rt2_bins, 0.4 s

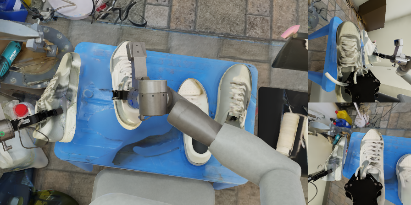R 405 127 181, 23 41 -88, 22 -90 -37, 12. L 332 308 156, 50 -76 -42, 5 -45 89, 19. Camera 109 -7 1269, 25 3 -97, 12 -99 0

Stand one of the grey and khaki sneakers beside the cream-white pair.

0 118 159 82 146 120 100 255 128 128 128 128 128 128 255
